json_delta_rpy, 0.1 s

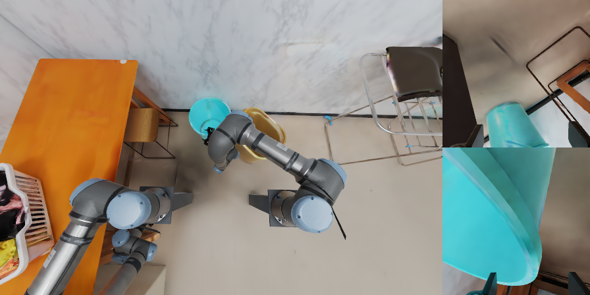R 499 141 340, 44 61 -66, -89 24 -38, 74. L -50 479 372, 74 -13 -65, 47 80 37, 88. Camera 67 1 1514, 27 0 -96, 2 -100 0

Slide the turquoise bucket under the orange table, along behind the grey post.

{"right": {"position": {"x": 1.3, "y": 1.8, "z": -1.9}}}
